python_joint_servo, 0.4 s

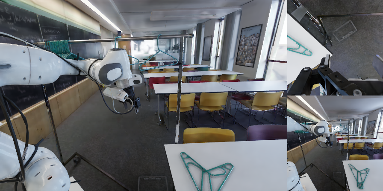R joints 0 -33 0 -135 6 117 -7, 444 14 452, 26 8 -96, -8 99 7, 76. Camera -49 -525 772, 71 64 -31, 66 -75 -3
arm.servo_j([-0.005, -0.583, -0.007, -2.360, 0.100, 2.045, -0.117])
arm.gripper.move(0.076)

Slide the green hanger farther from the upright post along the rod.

arm.servo_j([-0.031, -0.799, 0.334, -2.434, 0.034, 2.235, 0.324])
arm.gripper.move(0.068)
